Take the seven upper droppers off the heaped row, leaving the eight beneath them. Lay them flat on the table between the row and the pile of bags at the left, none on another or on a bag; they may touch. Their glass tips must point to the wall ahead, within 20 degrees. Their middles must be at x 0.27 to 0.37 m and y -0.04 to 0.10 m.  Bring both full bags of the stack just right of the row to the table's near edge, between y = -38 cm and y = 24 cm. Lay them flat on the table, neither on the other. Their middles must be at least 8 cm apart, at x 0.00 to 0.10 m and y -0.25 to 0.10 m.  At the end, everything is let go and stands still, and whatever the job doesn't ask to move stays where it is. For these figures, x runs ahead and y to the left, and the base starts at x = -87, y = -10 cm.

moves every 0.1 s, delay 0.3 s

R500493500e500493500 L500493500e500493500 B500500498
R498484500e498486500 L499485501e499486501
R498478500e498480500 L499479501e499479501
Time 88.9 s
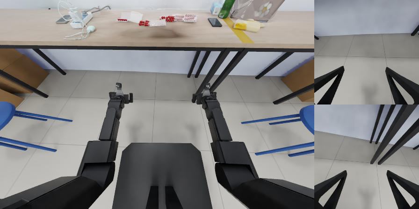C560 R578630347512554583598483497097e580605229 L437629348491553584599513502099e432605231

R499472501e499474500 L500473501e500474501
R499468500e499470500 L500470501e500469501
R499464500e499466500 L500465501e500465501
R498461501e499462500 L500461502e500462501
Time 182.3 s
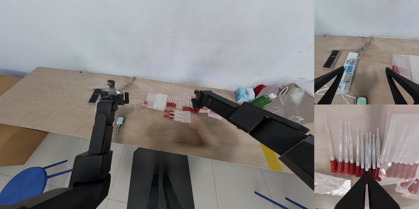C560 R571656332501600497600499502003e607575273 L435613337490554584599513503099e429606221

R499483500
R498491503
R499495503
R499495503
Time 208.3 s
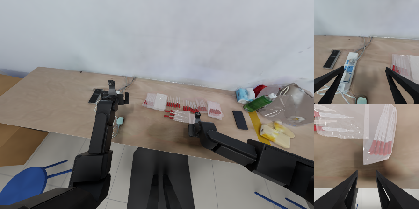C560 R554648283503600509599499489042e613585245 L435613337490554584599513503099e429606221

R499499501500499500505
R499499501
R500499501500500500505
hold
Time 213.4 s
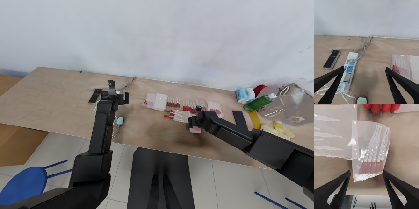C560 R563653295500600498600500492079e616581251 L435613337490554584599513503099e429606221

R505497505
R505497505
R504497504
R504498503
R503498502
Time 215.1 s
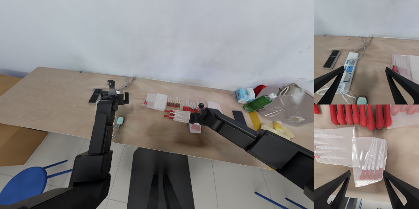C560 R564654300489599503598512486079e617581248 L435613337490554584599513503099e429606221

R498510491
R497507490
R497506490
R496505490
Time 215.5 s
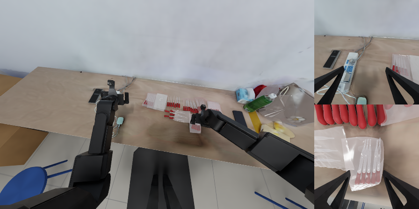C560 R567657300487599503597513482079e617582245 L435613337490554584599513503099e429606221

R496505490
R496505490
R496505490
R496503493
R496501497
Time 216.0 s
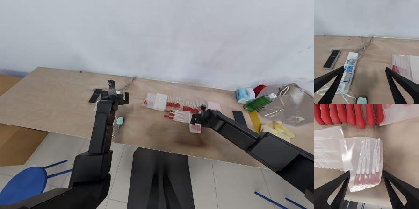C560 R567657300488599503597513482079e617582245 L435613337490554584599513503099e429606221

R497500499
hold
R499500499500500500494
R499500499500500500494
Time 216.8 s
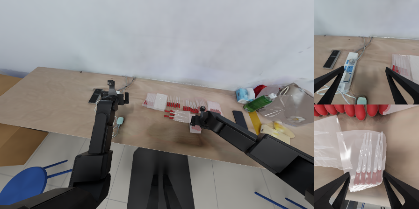C560 R566658298487599502597513482073e617582244 L435613337490554584599513503099e429606221

R500499500500500500489
R501499500500500500494
R501499500500500500494
R501496500500500500494
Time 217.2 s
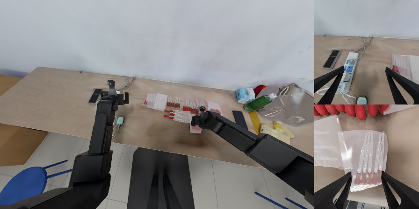C560 R566658298487599502597513482067e617583244 L435613337490554584599513503099e429606221

R501492500500500500505
R501487501
R499481502
R502479504
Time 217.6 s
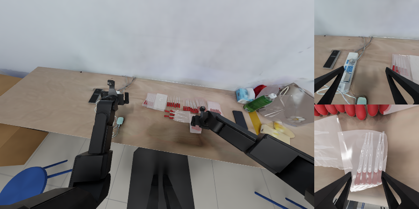C560 R566658297487599501597513482067e617582244 L435613337490554584599513503099e429606221

R503478505
R502484506
R502489508503499500500
R503493508
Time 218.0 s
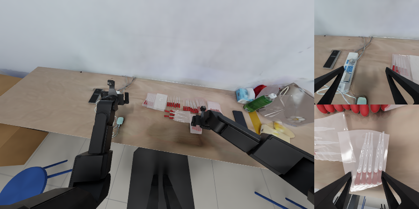C560 R565654296486599499597514481067e618581244 L435613337490554584599513503099e429606221

R504493508
R504493507
R504493508
R503495507
R501496506
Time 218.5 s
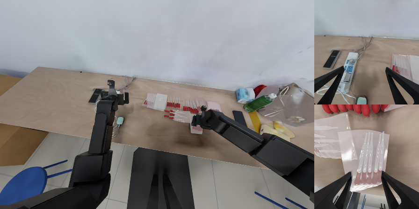C560 R564652295485599499597514481067e619581243 L435613337490554584599513503099e429606221

R500498502
R500498501
hold
hold
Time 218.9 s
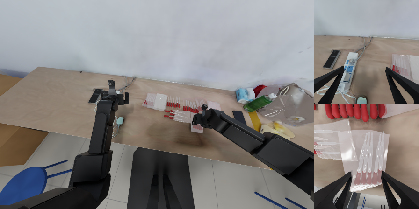C560 R565651297486599501597514481067e619580244 L435613337490554584599513503099e429606221

hold
R497500496
R494500492
R486500479500499498500
R479502469500497496500
R465506451499494496500
R460508442499494494500
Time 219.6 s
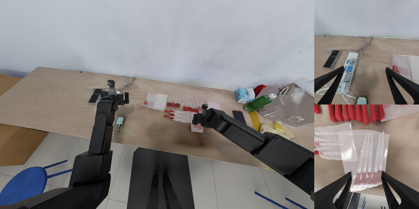C560 R565649298488599504597512481067e619580244 L435613337490554584599513503099e429606221

R455514444498493497500
R460520451497493498500
R477523464497497498500
R485524473496499500500
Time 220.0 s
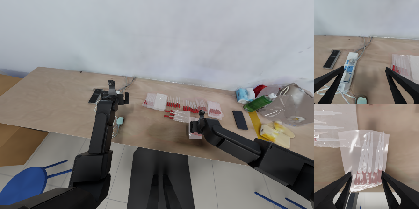C560 R558650285500600509599501485067e615584243 L435613337490554584599513503099e429606221

R495522482496500500500e490511483
R497517487497500500500e492508485
R498511490
R497507491
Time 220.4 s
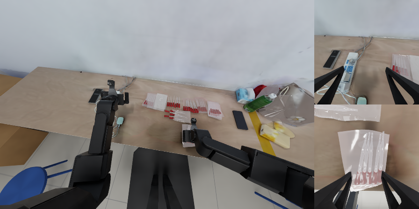C560 R549656276501600509600499490067e609590240 L435613337490554584599513503099e429606221

R496505491
R496505491
R496504491
R497503492
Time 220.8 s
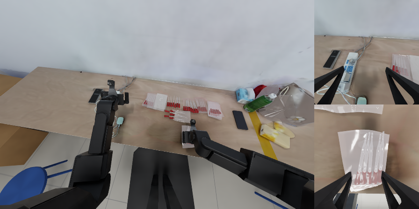C560 R550658275502600508599499490067e608591238 L435613337490554584599513503099e429606221

R497503493498500500524
R498503494498500500524
R499501498499500500517
R501499500500500500505
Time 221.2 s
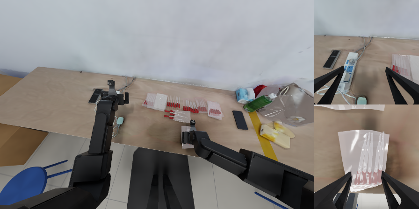C560 R549659274502600508599499489070e608591237 L435613337490554584599513503099e429606221

hold
hold
hold
R501499501
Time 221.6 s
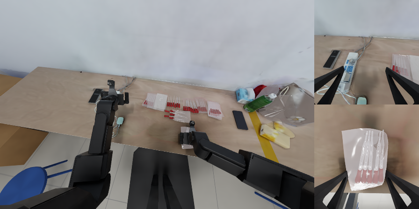C560 R549660273501600507599499489088e608592237 L435613337490554584599513503099e429606221

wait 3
R500492501
R500486501
R500471506
R504459511
R514465536503498501494
R522478551502497501494
R534490560502500498494
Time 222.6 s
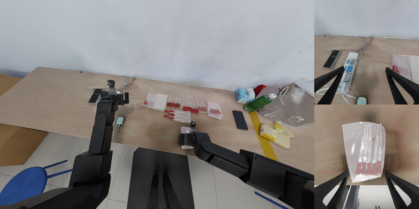C560 R549654271502600503599498488088e609590239 L435613337490554584599513503099e429606221

R539496562502501497500
R540499560501501497500
R540499559500501498500
R541498561500502497500
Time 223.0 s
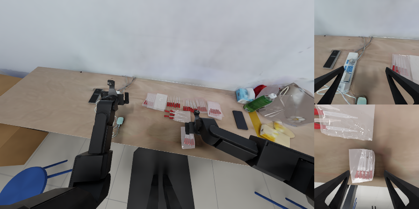C560 R555647287499600503600501494084e615583248 L435613337490554584599513503099e429606221

R542498561500502497500
R540498560
R541498559500503497500
R539498558499502498500
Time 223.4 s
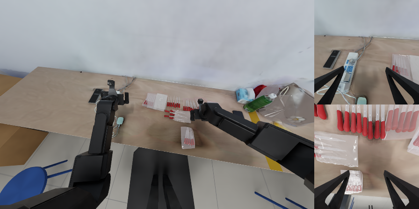C560 R567648308499600501600501497084e617576256 L435613337490554584599513503099e429606221

R537498559
R528506551500503499500
R522514542500503499500
R512517525499503500500
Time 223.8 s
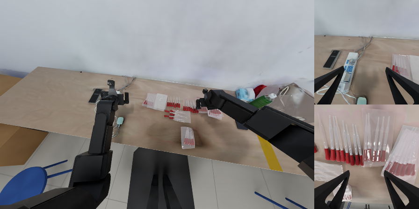C560 R582648329501600499600499499084e616571266 L435613337490554584599513503099e429606221

R508514515499504499500
R504506508
R501499507
R499495507
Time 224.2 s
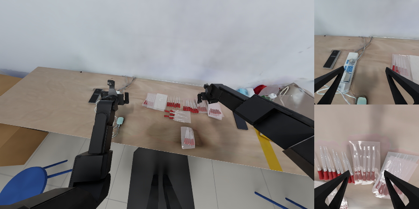C560 R589654342501600499600499497083e610570276 L435613337490554584599513503099e429606221

R499494507
R498494507
R498495507
R498496506
R499498503
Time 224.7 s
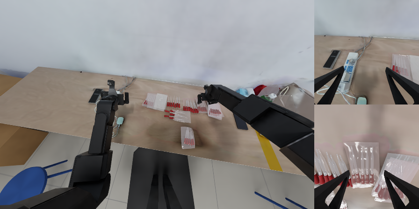C560 R590656342501600498600498496083e608571277 L435613337490554584599513503099e429606221

hold
hold
hold
hold
